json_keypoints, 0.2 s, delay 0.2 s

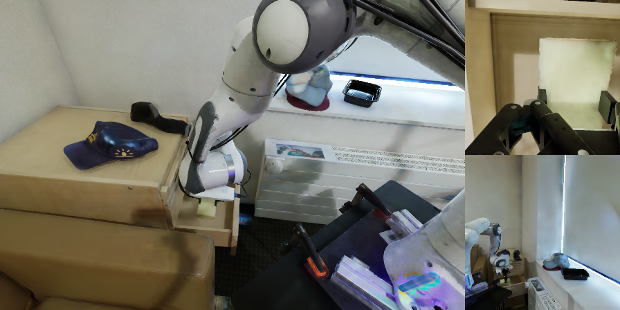R 539 158 -219, 5 8 -100, 58 81 9, 57. Camera 66 411 477, 62 -45 -64, -55 -83 7
{"arm": {"points": [533.3, 148.6, -99.9, 516.5, 127.3, -223.0, 561.5, 189.3, -215.8]}}

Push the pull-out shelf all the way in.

{"arm": {"points": [538.7, 145.9, -188.1, 532.9, 138.0, -309.1, 554.2, 167.9, -306.5]}}
